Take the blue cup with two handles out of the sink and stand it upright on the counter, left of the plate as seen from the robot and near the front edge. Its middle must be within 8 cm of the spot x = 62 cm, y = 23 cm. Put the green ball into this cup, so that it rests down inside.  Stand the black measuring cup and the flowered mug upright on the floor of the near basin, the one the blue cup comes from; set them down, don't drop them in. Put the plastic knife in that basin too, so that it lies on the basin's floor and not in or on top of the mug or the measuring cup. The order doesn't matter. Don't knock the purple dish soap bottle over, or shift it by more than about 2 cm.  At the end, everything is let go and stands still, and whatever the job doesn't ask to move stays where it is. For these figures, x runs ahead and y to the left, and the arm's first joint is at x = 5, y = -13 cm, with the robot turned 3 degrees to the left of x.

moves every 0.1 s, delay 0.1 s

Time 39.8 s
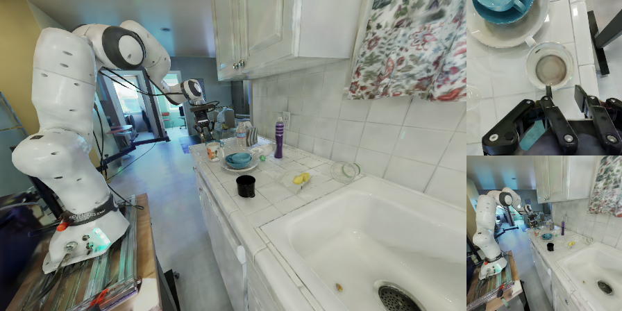C523 R457562471520593469405510469037e407461384

R496494478495499507500
R495495481495499507500
R495495483496498507500
R495496485496498507500
R495496486497499506500
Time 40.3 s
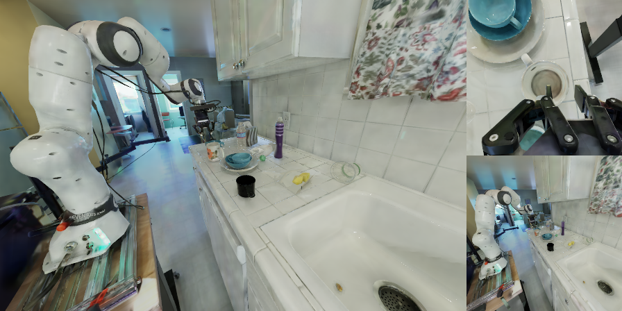C523 R457561465518592465405507469037e407460383

R495496487497499506500
R495495487497499506500
R495495488497499506500
R495496491498499506500
R495497494498499506500
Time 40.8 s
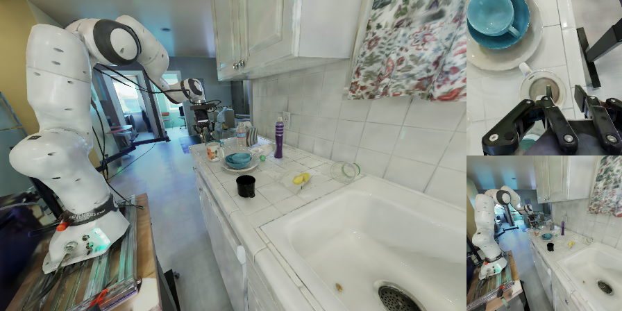C523 R458560462518591462405506469037e406459382

R495497496499498506500
R494497497499498506500
R495497498499498506500
R495497498499499506500
R496497499500499505500
